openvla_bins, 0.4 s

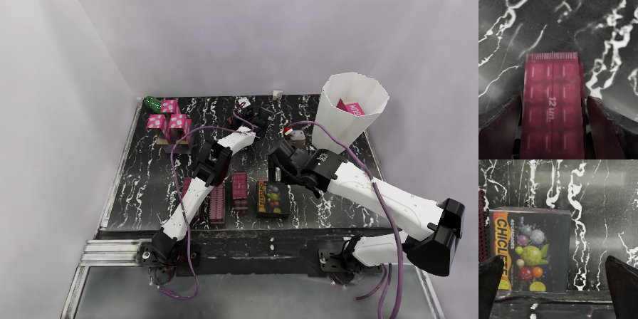R 160 50 738, 2 -11 99, 100 -3 -2, 92. L -10 -177 1065, -55 -49 68, 82 -48 32, 62. Camera 850, -2 -51 -86

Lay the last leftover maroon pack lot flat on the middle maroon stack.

128 128 128 128 128 128 255 128 127 128 128 128 128 157
